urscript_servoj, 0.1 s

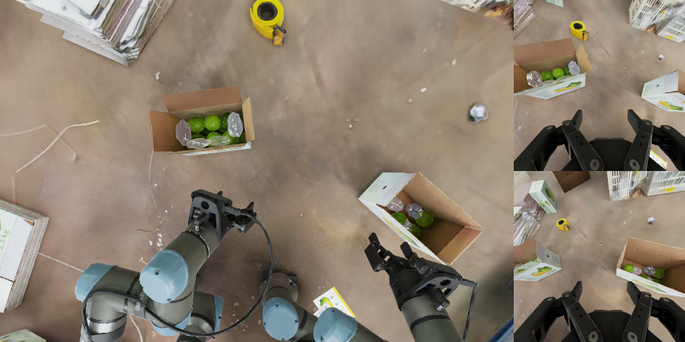R joints -120 -64 -113 -66 109 -10, 330 -446 405, 55 5 -83, -22 -95 -20, 88. L joints -99 -68 -109 -68 78 -2, 401 -54 394, 38 -28 -88, -21 -95 21, 88. Camera 484 -145 1108, -1 6 -100, 7 -100 -6
servoj([-2.0965, -1.1101, -1.9714, -1.1576, 1.9076, -0.1691]) # right
rq_move(0) # right
servoj([-1.7256, -1.1934, -1.9082, -1.1889, 1.3686, -0.0347]) # left
rq_move(0) # left

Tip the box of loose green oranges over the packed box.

servoj([-2.2392, -1.1918, -1.9515, -1.1276, 1.9807, -0.2274]) # right
servoj([-1.8836, -1.3155, -1.8632, -1.0895, 1.3780, -0.1479]) # left
